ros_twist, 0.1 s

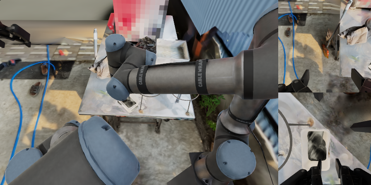R 361 62 128, 0 1 -100, -64 77 0, 34. L 371 417 417, 46 1 -89, 1 -100 0, 87. Camera -118 6 753, 61 -5 -79, -5 -100 3

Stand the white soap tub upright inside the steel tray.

right_twist: {linear: {x: -0.015, y: -0.010, z: -0.112}, angular: {x: 0.00, y: 0.00, z: 0.00}}
right_gripper: {position: 0.034}
left_twist: {linear: {x: 0.000, y: 0.000, z: 0.000}, angular: {x: 0.00, y: 0.00, z: 0.00}}
left_gripper: {position: 0.088}
